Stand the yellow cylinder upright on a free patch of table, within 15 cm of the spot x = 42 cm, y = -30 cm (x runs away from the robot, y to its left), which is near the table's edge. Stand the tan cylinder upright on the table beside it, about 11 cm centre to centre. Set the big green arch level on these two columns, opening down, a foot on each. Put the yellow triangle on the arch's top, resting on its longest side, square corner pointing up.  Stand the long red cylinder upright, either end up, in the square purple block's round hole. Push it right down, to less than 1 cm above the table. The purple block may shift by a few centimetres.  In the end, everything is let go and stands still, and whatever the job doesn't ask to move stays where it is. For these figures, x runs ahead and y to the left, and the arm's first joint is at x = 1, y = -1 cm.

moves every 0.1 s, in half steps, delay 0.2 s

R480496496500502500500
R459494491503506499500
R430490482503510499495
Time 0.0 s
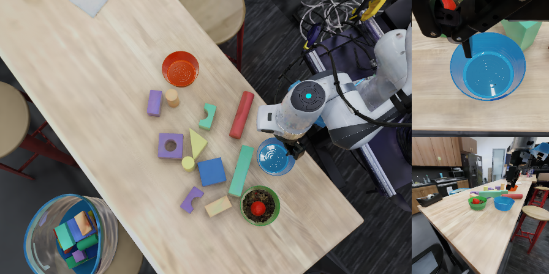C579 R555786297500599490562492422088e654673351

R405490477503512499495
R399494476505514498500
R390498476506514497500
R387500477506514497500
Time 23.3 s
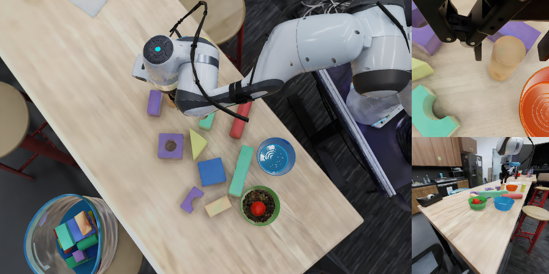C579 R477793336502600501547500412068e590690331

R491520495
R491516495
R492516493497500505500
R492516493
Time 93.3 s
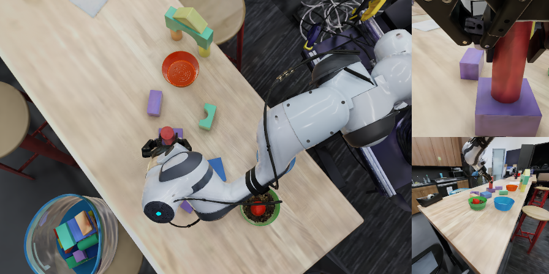C579 R475788303498577564400499498048e582707307

R498496499500500500507
R500484488
R500472479
R501446462
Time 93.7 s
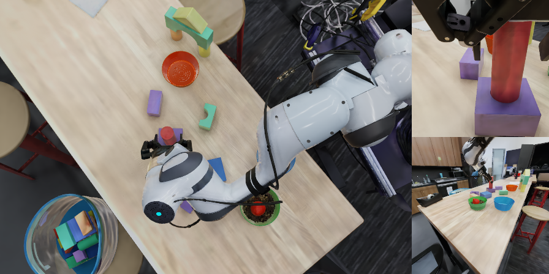C579 R475788302498577564400499498070e582707307

R500424450
R499414449
R497414452
R493432467
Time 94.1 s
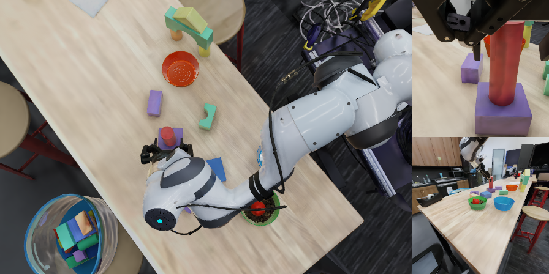C579 R476783299497577563400498498070e583707306

R490452476
R486478488
R485496494
R487506499
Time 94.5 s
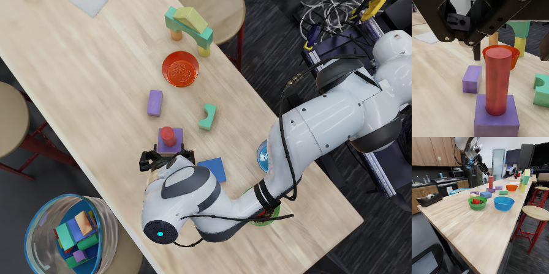C579 R477770292497578563400497498070e584707304

R488508500
R488506500
R488500498
R487494495
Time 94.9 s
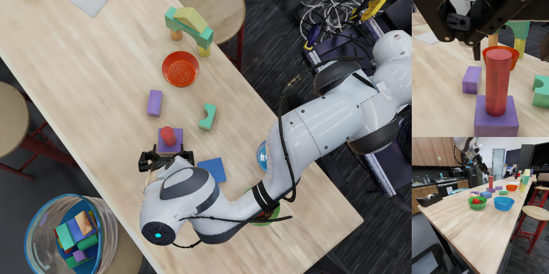C579 R477770292498578563400498498070e583708304

R488486493
R492484493
R496486495
R500492500
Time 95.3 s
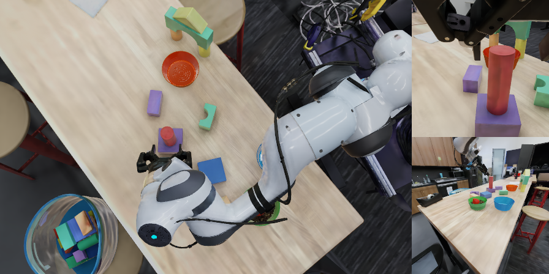C579 R476771292499577564400500498070e581712302

hold
R503504504
R503504504
R504504502
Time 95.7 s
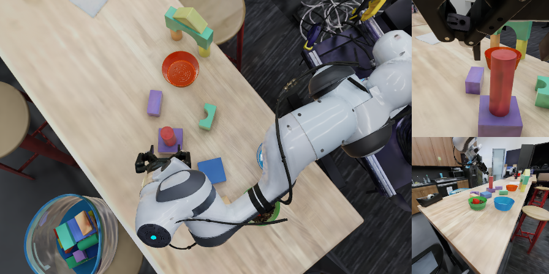C579 R475769291498577564400499498070e581712302

R504504502
R504504502
hold
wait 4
R500496500
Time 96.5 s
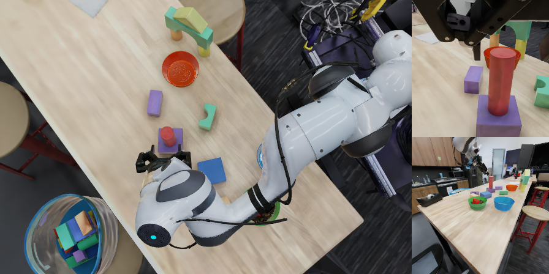C579 R476770292499577564400500498070e581712302

R500496500
hold
hold
hold
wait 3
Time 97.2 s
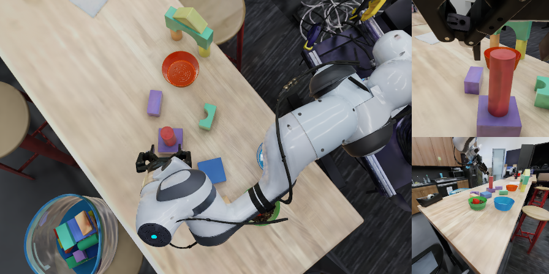C579 R476770292498577564400500498070e582712303

hold
hold
hold
hold
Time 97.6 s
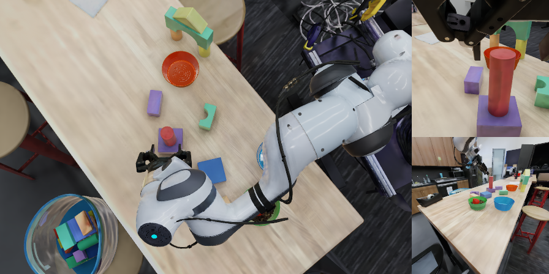C579 R476770292498577564400499498070e582711303

done
